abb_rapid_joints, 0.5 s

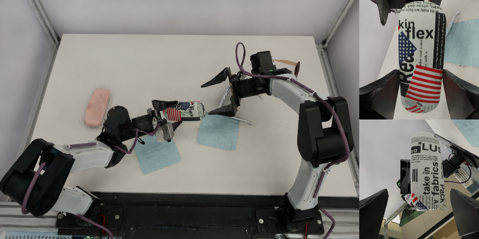R joints 12 108 75 -30 -65 70, 337 -56 171, 1 92 -38, -65 -29 -71, 85. L joints -30 80 23 57 37 43, 288 43 157, 38 -92 -9, -71 -23 -67, 58. Camera -176 17 938, 49 2 -87, 3 -100 -1
T_ROB_R: MoveAbsJ [12.5,107.6,74.6,-30.3,-64.8,70.3], vmax, fine, tool0;
T_ROB_R: g_MoveTo 85.2;
T_ROB_L: MoveAbsJ [-30.4,79.9,22.7,56.5,36.7,43.3], vmax, fine, tool0;
T_ROB_L: g_MoveTo 58.4;

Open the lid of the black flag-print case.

T_ROB_R: MoveAbsJ [12.5,106.5,73.8,-29.9,-67.0,71.1], vmax, fine, tool0;
T_ROB_L: MoveAbsJ [-31.2,79.7,23.4,60.7,35.6,42.9], vmax, fine, tool0;
T_ROB_L: g_MoveTo 47.7;
